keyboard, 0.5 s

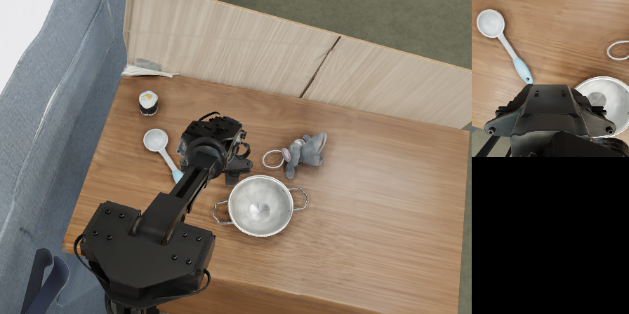R -33 813 344, -11 99 7, 99 11 2, 40. Camera 883, 0 91 42, 100 0 0

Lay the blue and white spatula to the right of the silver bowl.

> a30 f6 w17 q14 l3
